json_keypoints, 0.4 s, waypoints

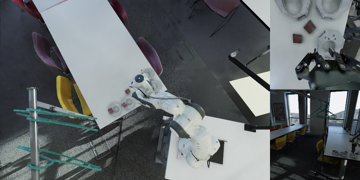R 513 -391 71, -1 0 -100, -67 75 1, 50. Camera 469 -36 1442, 6 -25 -97, -98 -22 0
{"arm": {"points": [514.2, -391.1, 191.5, 536.1, -416.8, 71.1, 489.4, -364.5, 71.8]}}

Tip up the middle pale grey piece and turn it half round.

{"arm": {"points": [517.2, -393.8, 187.3, 540.2, -419.6, 67.0, 493.1, -366.8, 67.5]}}
